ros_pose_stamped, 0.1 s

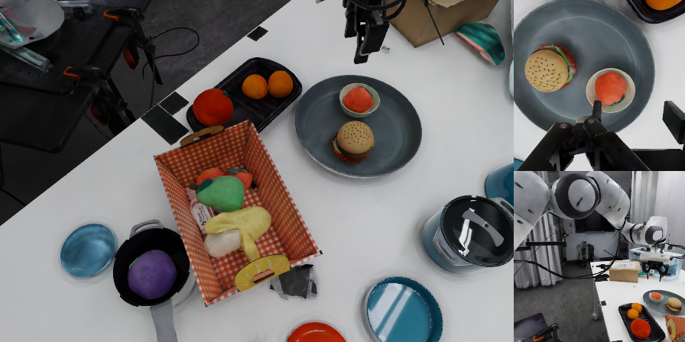R 746 -64 169, 8 1 -100, -35 94 -2, 62. Camera 692 -549 577, -12 45 -89, 97 23 -2
pose: {position: {x: 0.7464, y: -0.0638, z: 0.1688}, orientation: {x: -0.178, y: 0.983, z: -0.001, w: 0.038}}
gripper: {position: 0.0622}

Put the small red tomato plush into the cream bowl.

pose: {position: {x: 0.7484, y: -0.0645, z: 0.1690}, orientation: {x: -0.178, y: 0.983, z: -0.002, w: 0.040}}
